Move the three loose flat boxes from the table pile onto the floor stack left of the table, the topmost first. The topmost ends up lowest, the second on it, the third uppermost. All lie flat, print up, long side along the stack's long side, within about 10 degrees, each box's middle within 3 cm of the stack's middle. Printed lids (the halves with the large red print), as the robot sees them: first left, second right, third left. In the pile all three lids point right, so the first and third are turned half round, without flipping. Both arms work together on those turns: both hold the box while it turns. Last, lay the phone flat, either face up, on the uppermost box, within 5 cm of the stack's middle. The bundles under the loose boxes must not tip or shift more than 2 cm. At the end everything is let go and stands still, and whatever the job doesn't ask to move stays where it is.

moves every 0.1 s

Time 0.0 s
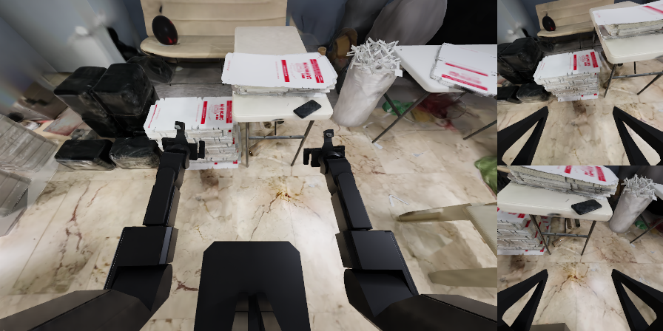C560 R576633347509557581599486500099e583605231 L443626351493550586599514500099e437605233

R500497499501499499460 L502499500501501501460
R502495497501499498460 L503498499501502501460
R504482493504496493460 L512493498505508504460
R506471488506493489480 L522488498510513506472
R510456480509489483500 L531482496514519510488
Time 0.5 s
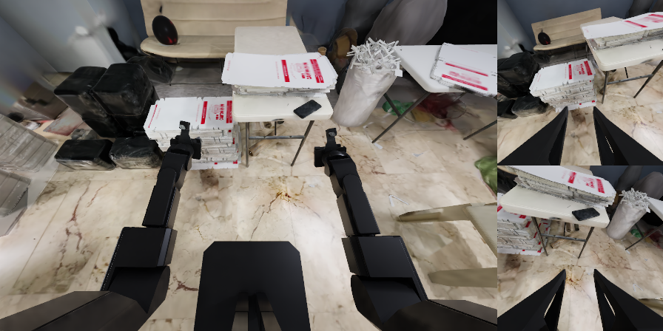C560 R578626345508552585597476505043e588604227 L451620353503538592597519489037e434604233

R510444477512486479500 L537479494517523512500
R510435475514484477500 L542476494519525513500
R509432475515484477500 L544475495520526514500
R507431474515484477500 L546474495521527514500
R506433472514483476500 L545471499521527514500
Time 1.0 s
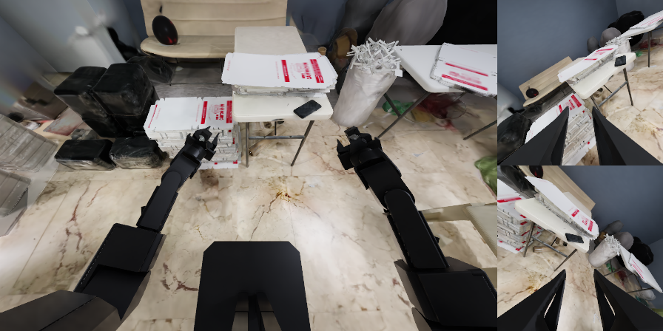C560 R582596333499529596576438520043e610592215 L474607351543506590577549460035e424600236

R508432472514484476500 L544471501521526514500
R513431473515485476500 L544474501521526514500
R511430474515485476500 L544479499520526514500
R511433473514485476500 L543479500520526514500
R509432473514484476500 L542479500520525513500
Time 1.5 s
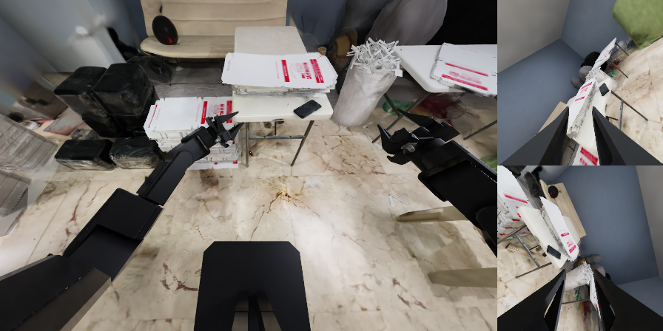C560 R588563321479509597539410517043e634567206 L500590349582488556540581458035e419591257

R510434473514485475500 L542478501521525514500
R508439476513487477500 L543480501521525514500
R507446478512488479500 L544477502521525513500
R505459483509491484500 L545478502520524512500
R505470489507495489500 L547478500520524511500
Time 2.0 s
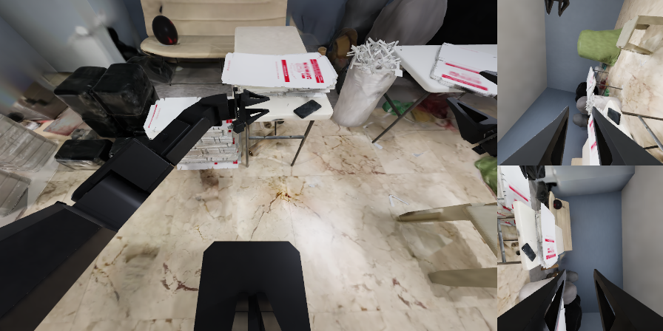C560 R593537311460501592506400503043e642545196 L521577348600496507505599485035e424577282

R500483494504496494500 L538485501515519510500
R500492497502499496500 L528490503511514508500
R497498498 L516498502507508505500
R497499498 L509503503503503503500
R497499499 L503505501
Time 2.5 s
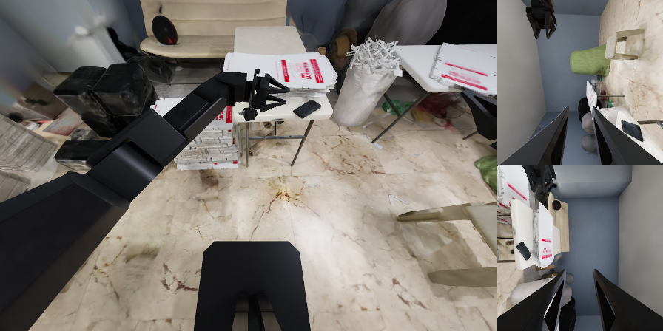C560 R593534310459499591502400500043e642544195 L531571348599505489495600499035e432568294

R497499499 L502505501
R497499499 L503502500
R498499499 L503502499
L503502499
L503502499
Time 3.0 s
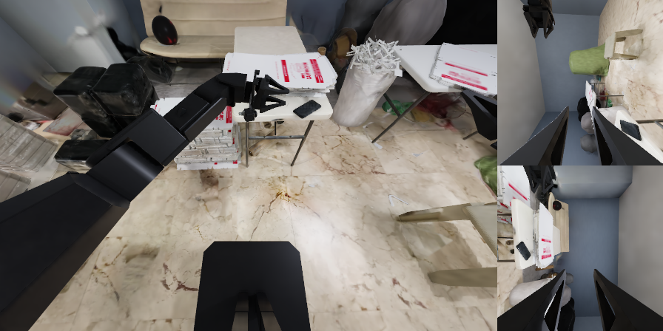C560 R593534310459500591501400500043e642543195 L531572348599506489494600500035e432568294

L502501499
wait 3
B504502500
B509504500
B513507500
B517509500
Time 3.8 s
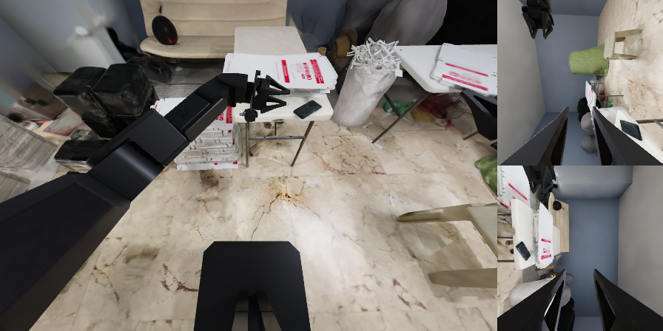C560 R590534310458500591501400500043e639544195 L529573348599506489494600500035e430569294

B518510500
B519510501
B519510501
B519510501
B518510500
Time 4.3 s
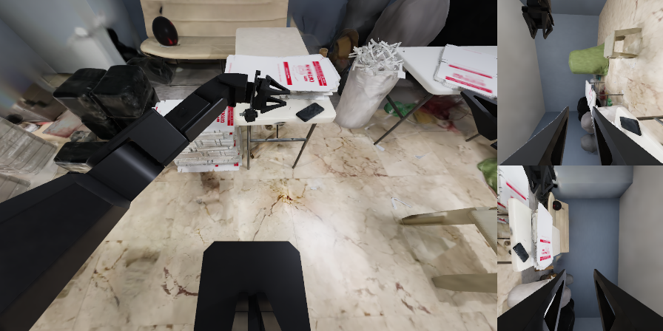C560 R589536306459500591501400500043e638546192 L528575345599506488494600500035e429571291

B518511500
B518511501
B518511501
B519510501
B519510501
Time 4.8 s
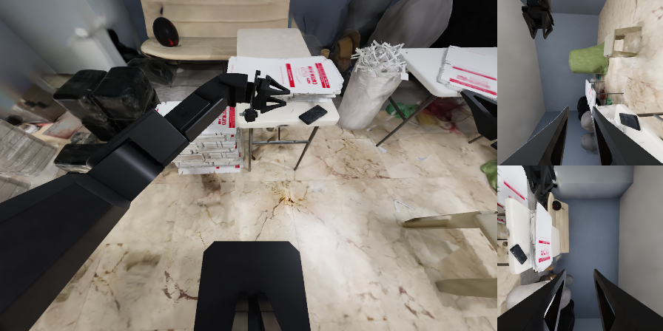C560 R588537315459500591501400500043e638547200 L527576353599506488494600500035e428572300

B519510501
B519510501
B518510501
B518510501
B518510501
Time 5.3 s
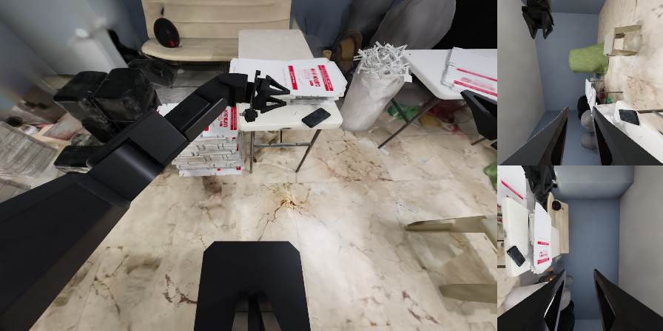C560 R589535311458500591501400500043e639545197 L527574349599506489494600500035e429570295

B518510501
B519511501
B519511501
B519511501
B519510501
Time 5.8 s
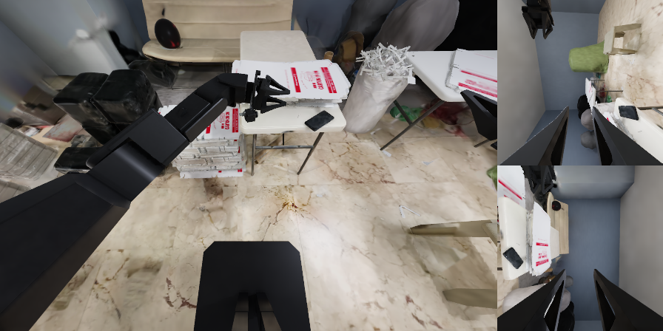C560 R587536311459500591501400500043e636545196 L526574349599506488494600500035e427570295

B518510501
B518510501
B518510501
B518510501
B519510501
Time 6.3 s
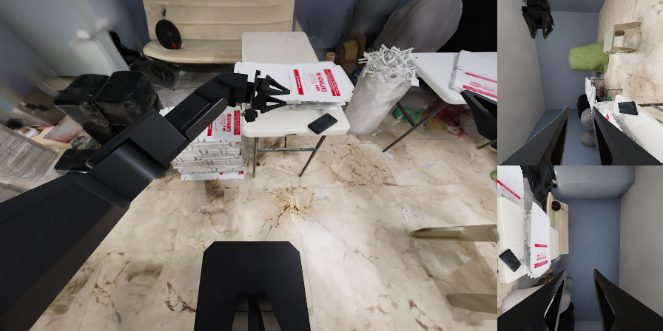C560 R588534311458500591501400500043e638544197 L527573349599506489494600500035e428569295

B519510501
B519511501
B518511501
B518511501
B518510501
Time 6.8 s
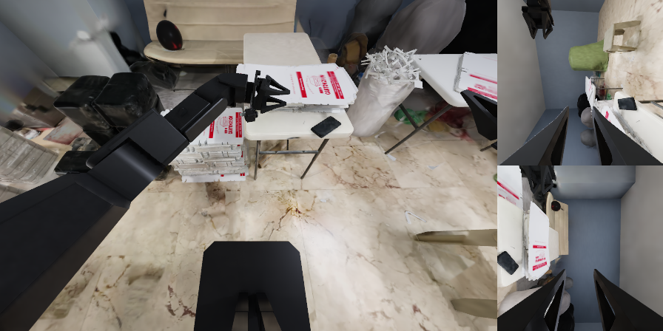C560 R591537312459500591501400500043e640546197 L530575351599506488494600500035e431571297

B518510501
B519510501
B519510501
B519510501
B519510501
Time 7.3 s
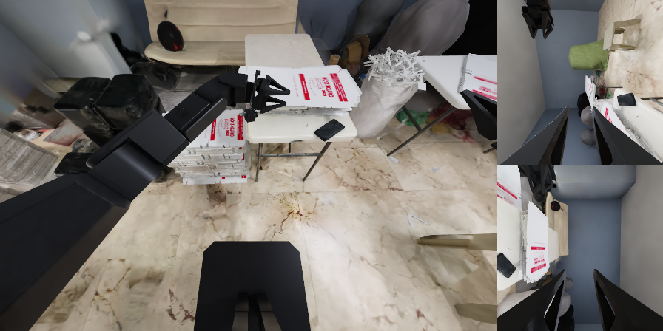C560 R590536309459500591501400500043e639546194 L529575348599506488494600500035e430570295

B518511501
B518511501
B518511501
B518510501
B519510501
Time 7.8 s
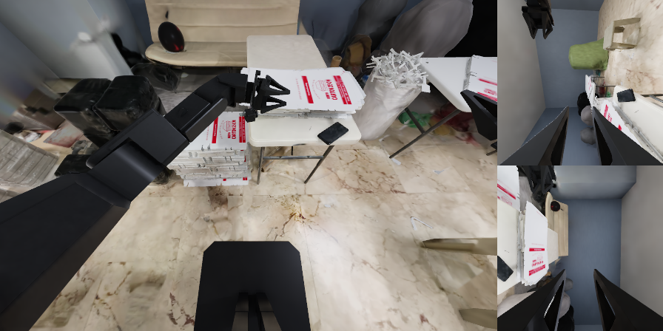C560 R589536311459500591501400500043e638546196 L528575350599506488494600500035e429571297

B519510501
B519510501
B519510501
B518510501
B518510501
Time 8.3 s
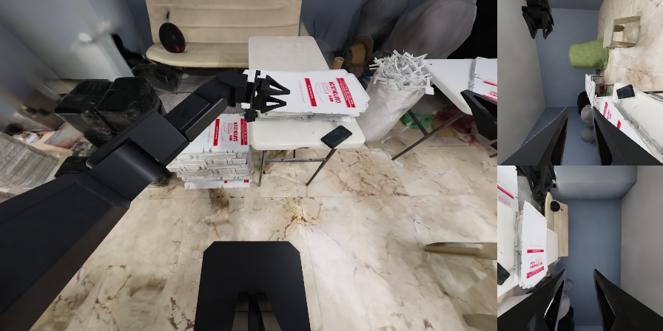C560 R591539311459500591501400500043e640548196 L530577350599506488494600500035e431573297

B518510501
B518511501
B519511501
B519511501
B519510501
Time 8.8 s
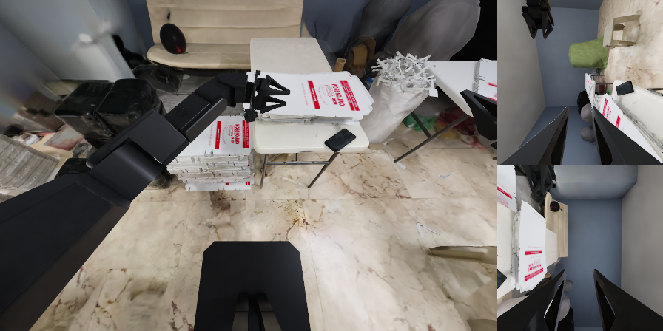C559 R588535312459500591501400500043e638544197 L527573350599506488494600500035e428569297

B519510501
B518510501
B518510501
B518510501
B518510501
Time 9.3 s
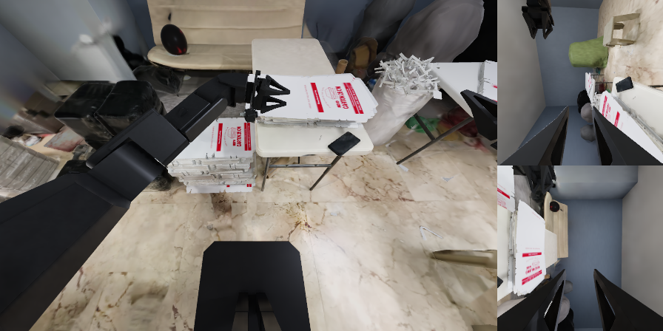C560 R589534311458500591501400500043e639544196 L528573349599506489494600500035e430568295

B519510501
B519510501
B519511501
B519511501
B518511501
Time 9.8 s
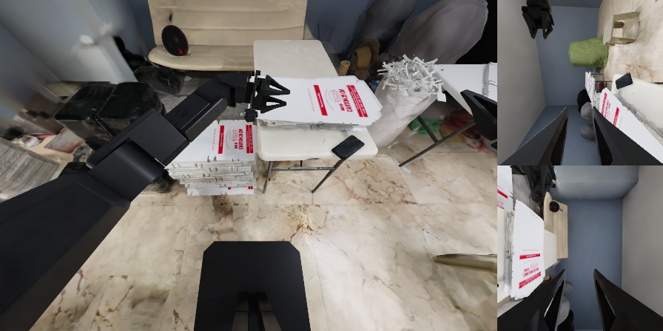C559 R593536308458500591501400500043e644545194 L532574346599506489494600500035e433570292

B518510501
B518510501
B518510501
B519510501
B519510501
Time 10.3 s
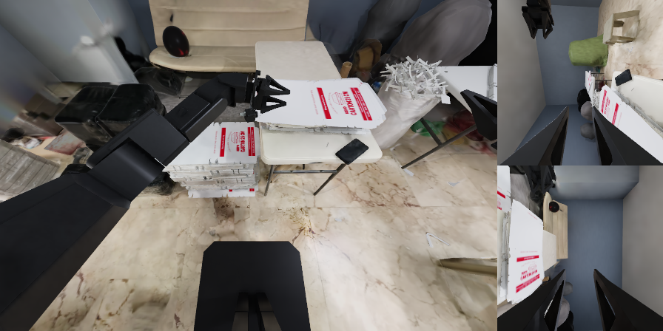C560 R584536309459500591501400500043e633545194 L523574348599506488494600500035e424570294

B519510501
B519510501
B518511501
B518511501
B518511501
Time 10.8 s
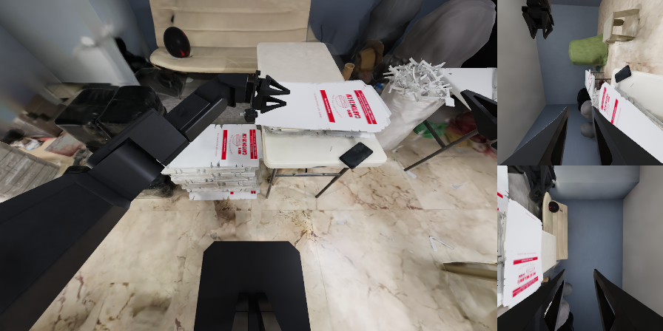C559 R589536312459500591501400500043e639545197 L528574350599506488494600500035e429570297

B518510501
B519510501
B519510501
B519510501
B519510501
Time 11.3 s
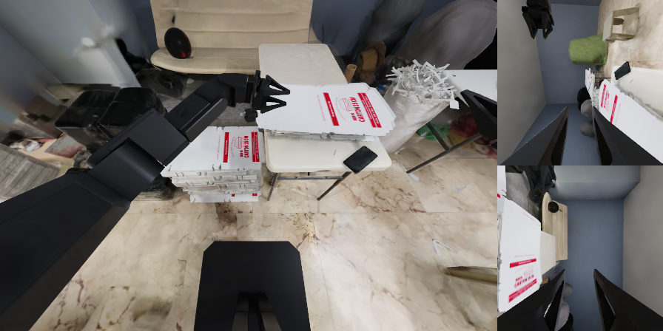C560 R590537311459500591501400500043e639546196 L529575349599506488494600500035e430571296

B518510501
B518510501
B518510501
B518510501
B519511501
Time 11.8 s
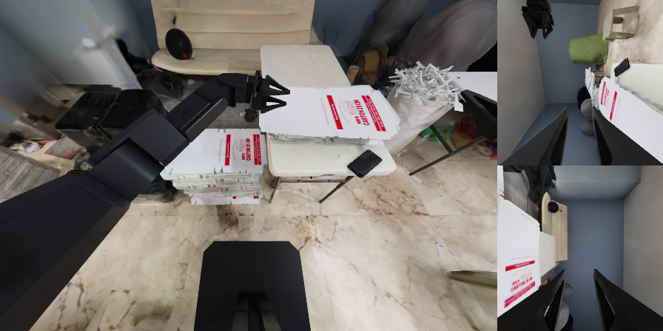C559 R588535312458500591501400500043e637544198 L526573351599506489494600500035e428569297

B519511501
B519511501
B519510501
B518510501
B518510501
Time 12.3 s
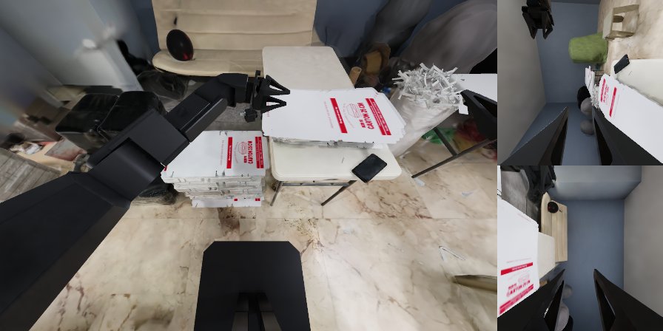C560 R590536311459500591501400500043e639546196 L529575350599506488494600500035e430570297

B518510501
B518510501
B519510501
B519510501
B519510501
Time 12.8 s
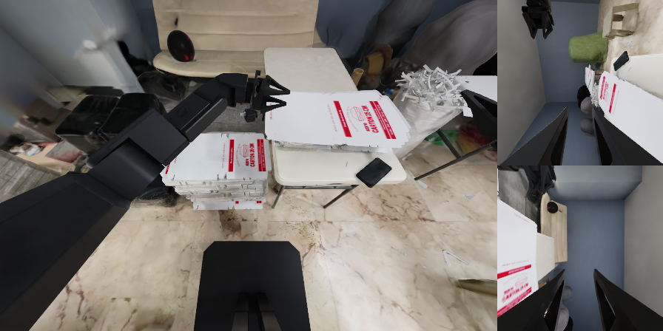C560 R589534310458500591501400500043e638543195 L528572348599506488494600500035e429568294

B519511501
B518511501
B518511501
B518510501
B518510501
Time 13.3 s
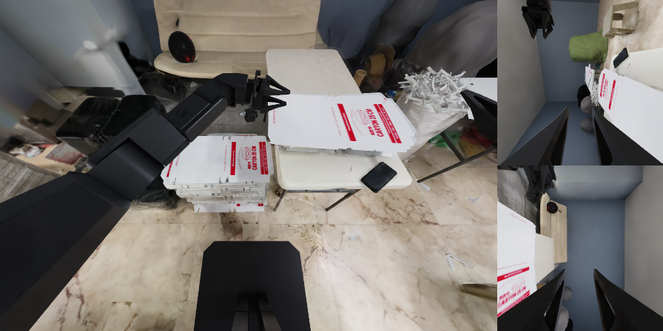C560 R592532312459500591501400500043e641542198 L531571351599506488494600500035e432567298

B519510501
B519510501
B519510501
B519510501
B518510501
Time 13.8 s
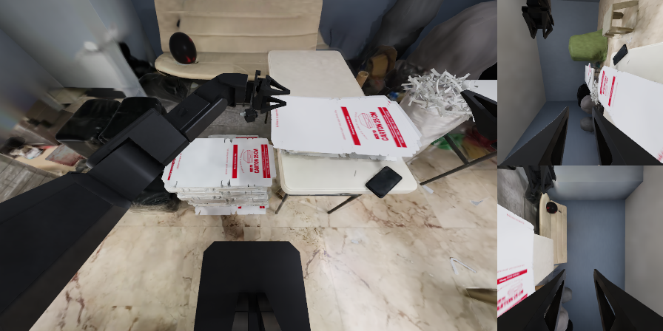C560 R589536312458500591501400500043e639545198 L528574350599506489494600500035e429570296

B518510501
B518511501
B518511501
B519511501
B519510501
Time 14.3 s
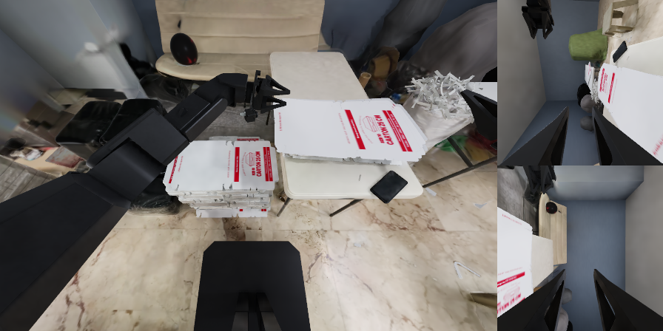C560 R586538309458500591501400500043e635547194 L525576347599506488494600500035e426572293

B519510501
B519510501
B519510501
B518510501
B518510501
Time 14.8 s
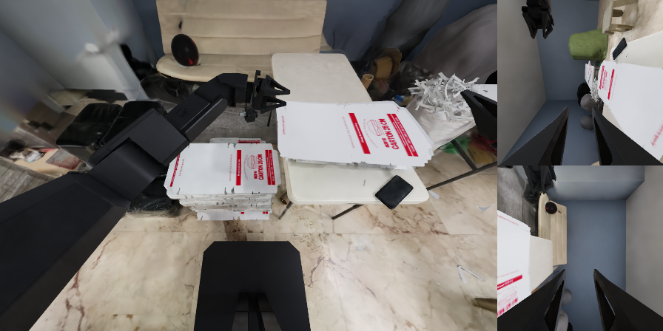C560 R589533311458500591501400500043e639543196 L528572349599506488494600500035e429567295

B518510501
B518510501
B519510501
B519511501
B519511501
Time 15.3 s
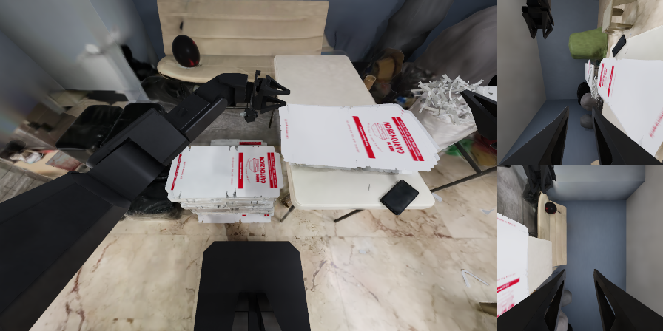C560 R589535312458500591501400500043e639544197 L528573350599506488494600500035e429569296

B519511501
B519510501
B518510501
B518510501
B518510501
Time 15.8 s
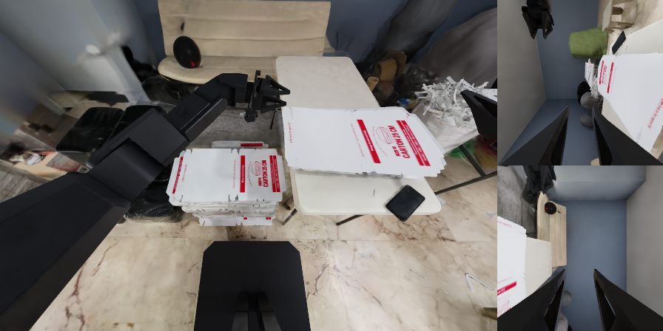C560 R588535310458500591501400500043e638545195 L527574348599506488494600500035e428570295

B518510501
B519510501
B519510501
B519510501
B519511501
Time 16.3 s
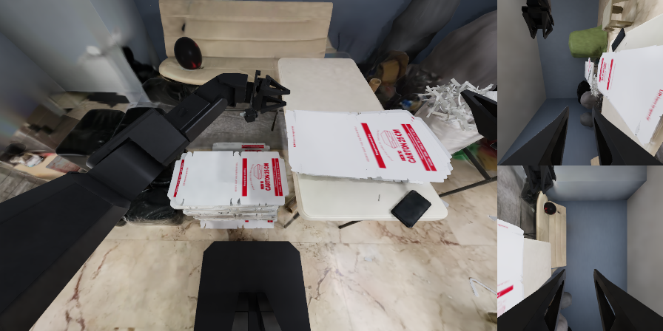C560 R589536311459500591501400500043e638545196 L529574350599506488494600500035e429570296

B518511501
B518511501
B518510501
B518510501
B519510501
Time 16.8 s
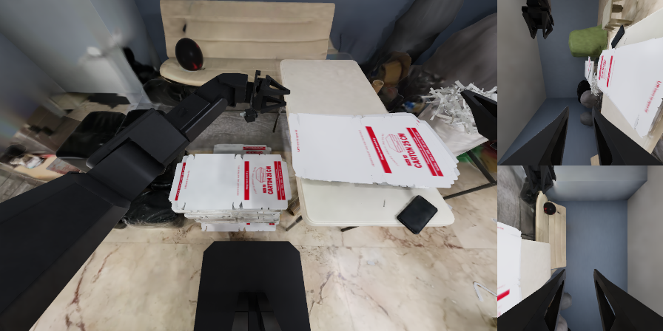C562 R590537308458500591501400500043e640546194 L529575346599506489494600500035e430571292

B519510501
B519510501
B519510501
B514508501
B510506501
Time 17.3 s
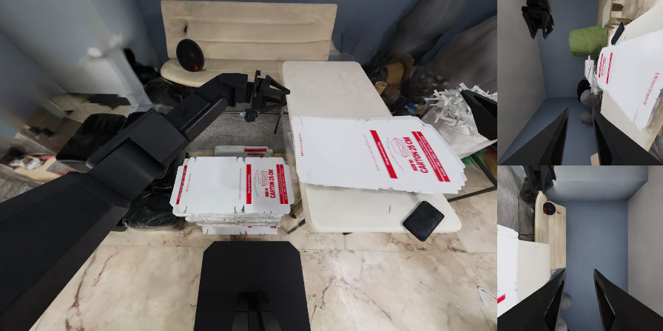C560 R589533311459500591501400500043e638543196 L528572349599506488494600500035e429568295

B505504500
hold
hold
hold
R500507500e500507500 L501507500e500507500
R500514500e500514500 L500514500e500513500
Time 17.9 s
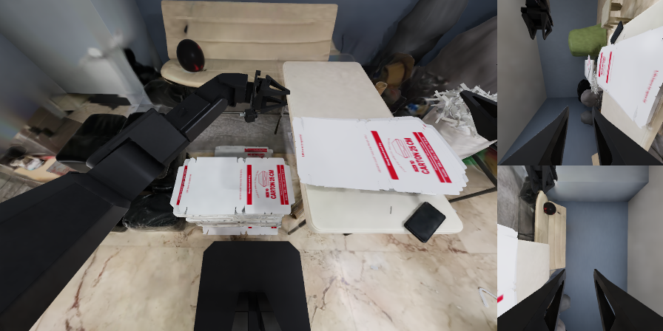C559 R589534310459500591499400500043e638543195 L529572349599507487493600502035e429568296

R500520500e501519500 L501520501e500519501
R500526499e500526500 L501526499e500527500
R500532500e500533500 L501532500e500533500
R501536500e500537500 L501536500e500537500
R501538500e501539500 L502540500e500540501
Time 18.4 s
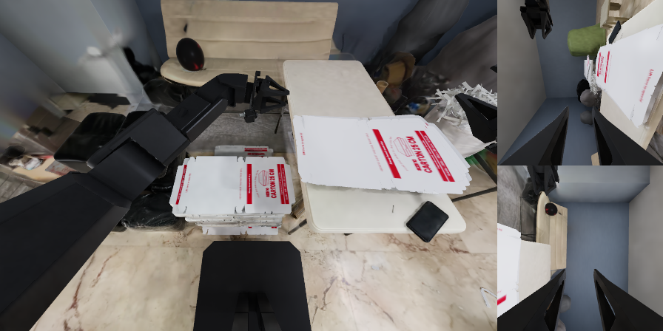C561 R587537309457501590498400500043e637545195 L526575348599507488493600502035e428570294

R501539500e501542500 L502542499e499543501
R502539500e502543501 L501543499e497546502
R503540501e504543502 L501542499e496547503
R503539501e506544503 L502541500e494548505
R503539501e507544504 L502542499e493550506
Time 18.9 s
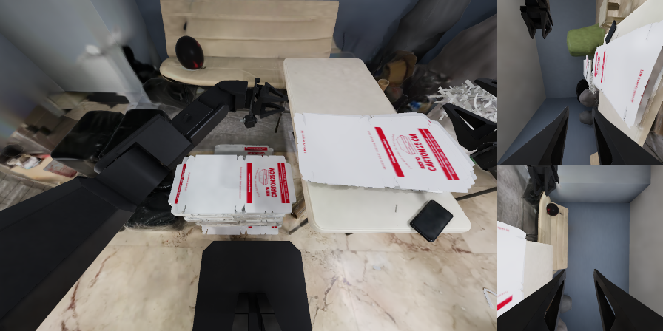C561 R587542311456501590499400500043e637549196 L527580349599507489493600502035e431573292

R502540501e509545504 L502543499e492552507
R503533502e510539505 L501536499e490547508
R502533501e512540506 L501536499e488549509
R502527501e512536506 L501529499e488545510
R502525501e512533506 L501527500e488541510
